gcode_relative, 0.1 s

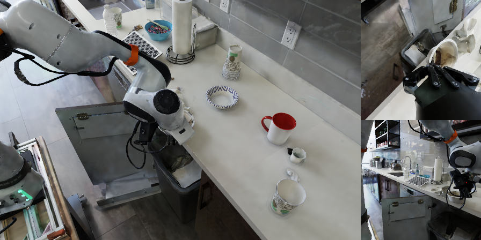R 569 -175 63, 26 33 -91, 56 71 42, 4. Camera 249 -712 832, 37 56 -74, 84 -54 1

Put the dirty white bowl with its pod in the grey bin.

G91 G1 X-0.8 Y-1.8 Z1.0 A0.0 B0.0 C0.0 S0.4
